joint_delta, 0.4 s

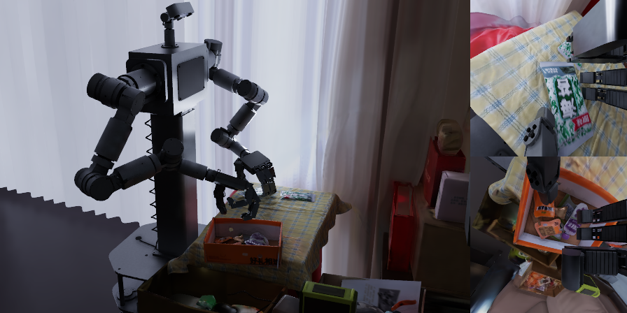R joints -107 59 -139 136 137 47 26, 370 -296 128, -5 -24 -97, -100 9 3, 49, tips -60 -62 140, -71 -118 138, -47 -137 136, -6 -90 63. L joints 12 114 -114 105 15 -100 49, 324 132 33, -2 0 -100, 97 -25 -2, 66, tips -57 75 134, -73 153 129, -47 171 130, -11 105 32. Camera 907 -1738 897, -32 88 -34, 94 35 0

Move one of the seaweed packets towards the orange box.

R500500500500500500500502t500499500i500500500m500500500r500500501 L493537383422383506549499t500500500i500500500r500500500
